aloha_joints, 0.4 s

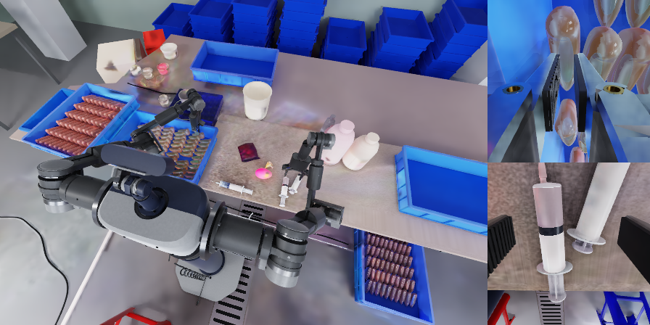R joints -57 64 89 -103 34 136 11, 454 -412 91, -3 2 -100, -1 -100 -2, 74. L joints -143 -99 135 -55 -22 103 51, 635 224 60, 6 13 -99, -100 4 -5, 11. Camera -135 -289 1122, 50 13 -85, 26 -96 1
[-2.489, -1.734, 2.351, -0.967, -0.384, 1.800, 0.882, 0.15, -0.992, 1.120, 1.551, -1.800, 0.588, 2.366, 0.193, 0.99]

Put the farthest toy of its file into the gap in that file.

[-2.506, -1.755, 2.390, -0.934, -0.403, 1.782, 0.852, 0.15, -0.988, 1.125, 1.547, -1.800, 0.586, 2.368, 0.196, 0.99]
